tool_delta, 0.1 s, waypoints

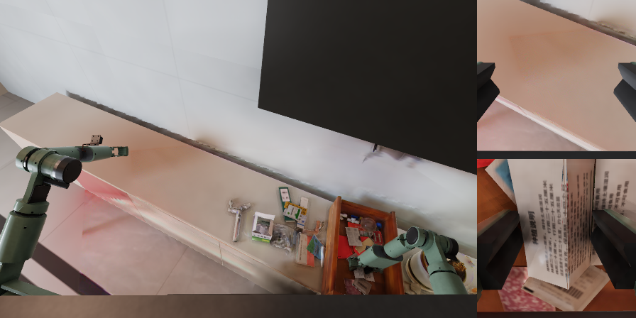R 494 962 262, -7 100 1, 98 7 -17, 47. L -441 609 565, 2 69 72, 100 -2 0, 75. Base. Camera 1000, 1 75 66, 100 -1 0

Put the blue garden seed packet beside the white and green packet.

R499504493499500500483 L500500500500501500500 B500500500
